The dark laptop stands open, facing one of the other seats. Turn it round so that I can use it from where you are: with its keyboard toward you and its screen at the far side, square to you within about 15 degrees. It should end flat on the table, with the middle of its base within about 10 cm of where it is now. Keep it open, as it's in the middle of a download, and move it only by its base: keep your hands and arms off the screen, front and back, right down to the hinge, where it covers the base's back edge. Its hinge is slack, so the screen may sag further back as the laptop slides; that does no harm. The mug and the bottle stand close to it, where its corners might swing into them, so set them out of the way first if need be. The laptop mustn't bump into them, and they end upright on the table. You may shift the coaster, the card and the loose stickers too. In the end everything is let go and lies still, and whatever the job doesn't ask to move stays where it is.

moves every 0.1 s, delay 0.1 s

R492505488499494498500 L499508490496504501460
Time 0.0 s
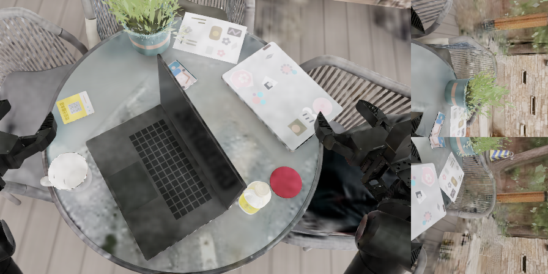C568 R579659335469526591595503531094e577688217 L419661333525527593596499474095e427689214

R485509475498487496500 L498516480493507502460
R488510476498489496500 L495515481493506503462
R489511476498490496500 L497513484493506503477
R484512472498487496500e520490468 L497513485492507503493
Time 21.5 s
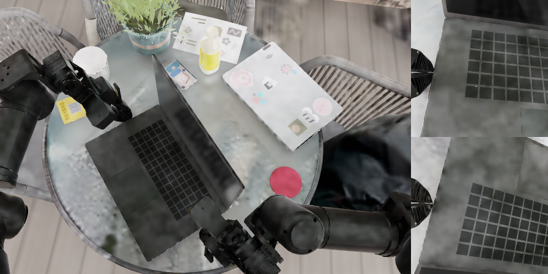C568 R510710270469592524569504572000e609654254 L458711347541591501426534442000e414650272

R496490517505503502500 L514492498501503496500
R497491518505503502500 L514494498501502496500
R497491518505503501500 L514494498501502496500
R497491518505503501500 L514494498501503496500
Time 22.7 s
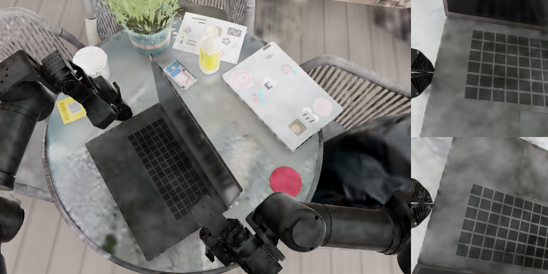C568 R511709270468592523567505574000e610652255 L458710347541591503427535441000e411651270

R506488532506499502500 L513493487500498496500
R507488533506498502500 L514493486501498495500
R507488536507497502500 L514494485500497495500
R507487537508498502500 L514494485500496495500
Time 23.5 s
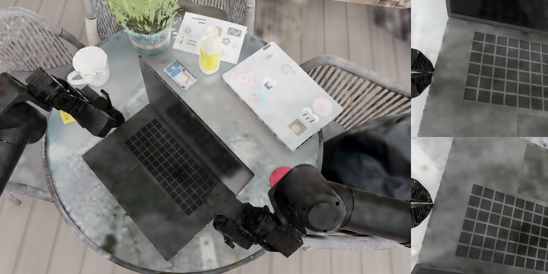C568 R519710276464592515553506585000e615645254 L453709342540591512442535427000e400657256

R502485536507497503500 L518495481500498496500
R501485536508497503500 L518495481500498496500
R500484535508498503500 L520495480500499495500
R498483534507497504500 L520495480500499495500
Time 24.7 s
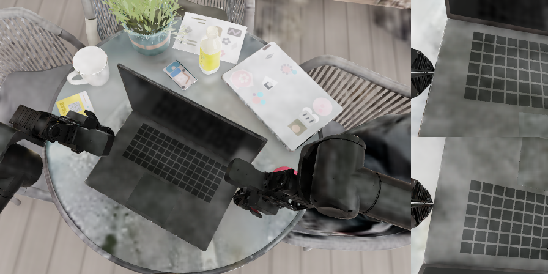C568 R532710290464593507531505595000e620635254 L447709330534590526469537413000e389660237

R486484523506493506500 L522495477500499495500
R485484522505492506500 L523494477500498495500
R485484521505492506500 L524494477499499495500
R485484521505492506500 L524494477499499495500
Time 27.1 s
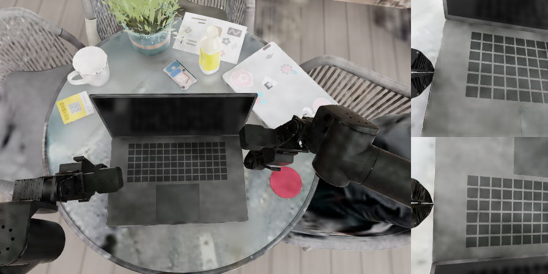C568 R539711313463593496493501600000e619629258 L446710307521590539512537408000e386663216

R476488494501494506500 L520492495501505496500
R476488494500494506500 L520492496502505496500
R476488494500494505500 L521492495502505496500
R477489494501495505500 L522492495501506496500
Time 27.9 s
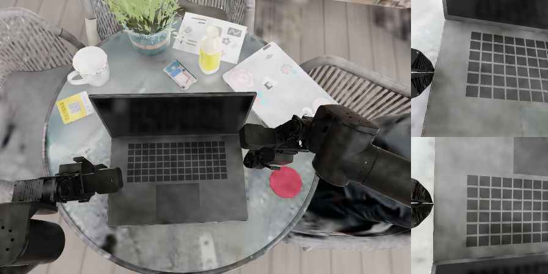C568 R539710314462593497493501600000e619629258 L446710307521590539513537408000e386663216

R476488493500494505500 L521492496501505496500
R476488494501495505500 L521492495501505496500
R478490495501495505500 L519496494501505496500
R480492497501494505500 L518500493501505496500
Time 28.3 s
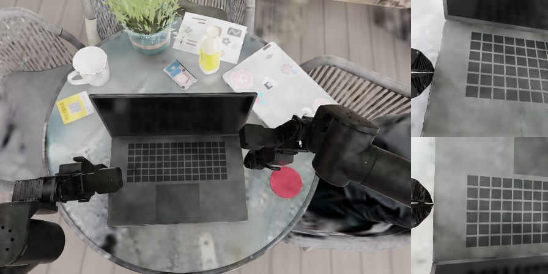C568 R539710314463593496493501600000e619629258 L446711307521589539513538408000e386663216

R482495496500494505500 L515502494501505496500
R485498495500495505500 L513502494501505496500
R491499496500495505500 L507502496500504497500
R496500497500496504500 L502503497500504498500
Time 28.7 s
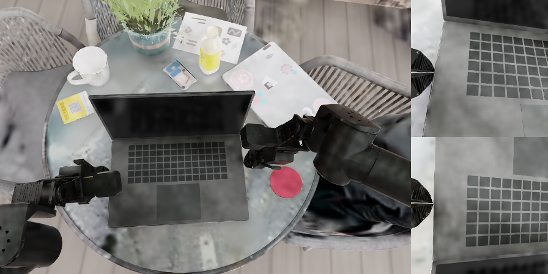C568 R539711314461592496491501600000e619629258 L446712306523589540512539408000e386662213

R505500498500497503500 L493502498500503498500
R514499499 L485501499
R516485500 L482486499
R515472501 L484470500
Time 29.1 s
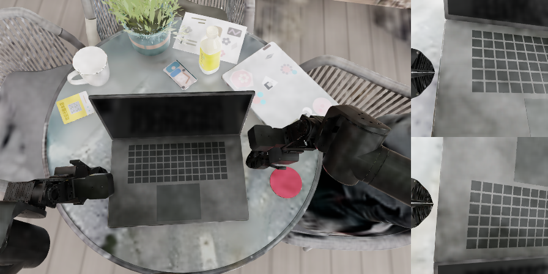C568 R541710314457590495487500599000e621629256 L444712306527588539509538408000e384660210

R513458502501500500528 L485458501500500501528
R517453502501500500528 L481454501500500500528
R521452503501500500540 L476452502501500500540
R524452504501500500540e510489483 L473452501501500501540
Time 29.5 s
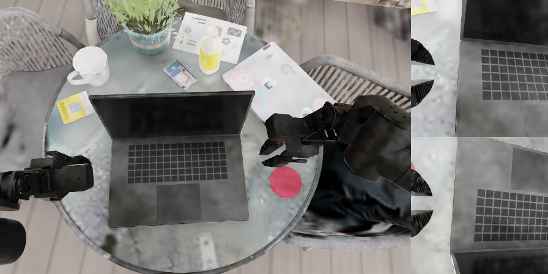C568 R549694313458591494487501599024e625622250 L436696305527588538509537408025e380654209

R522461503501501500540e508493485 L476461501501499501540
R517471503501501501540 L480470501502499500540
R509486500500500500539 L490485500501500500538
R503494502501500500527 L496495500500500500526
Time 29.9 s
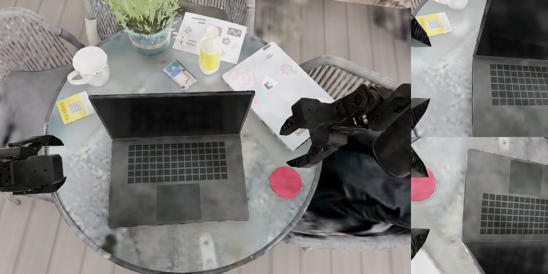C568 R557681314458590494488501599073e628619245 L428682306527588540509539408075e378651208

R500499501501500500515 L499500499499500500514
R500500500500500500505 L499500499500500500505
hold
hold
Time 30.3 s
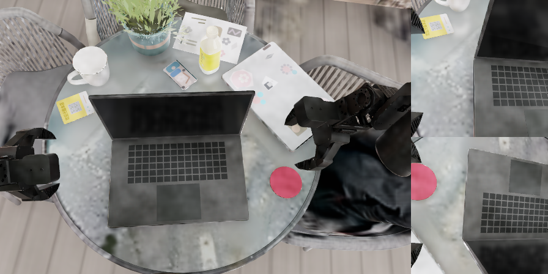C568 R557680314458590495488500599095e628619245 L428681306527588539509538408095e378651207

hold
hold
hold
hold
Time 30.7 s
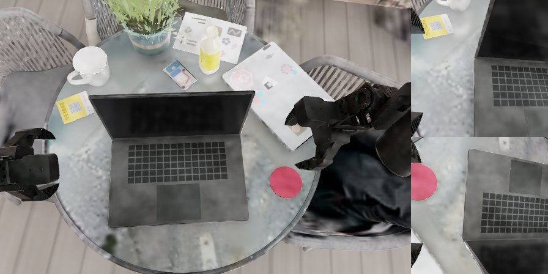C568 R557680314458590495488500599095e628619245 L428681306527588539509538408095e378651207

hold
hold
hold
hold
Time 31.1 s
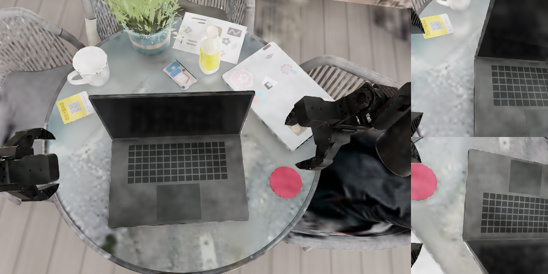C568 R557680314458591495488500599095e628619245 L428681306527588539509538408095e378651207

hold
hold
hold
hold
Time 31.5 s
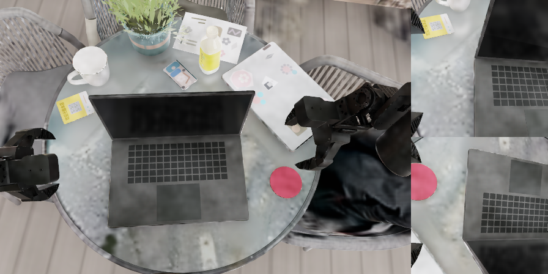C568 R557680314458591495488500599095e628619245 L428681306527588539509538408095e378651207

done
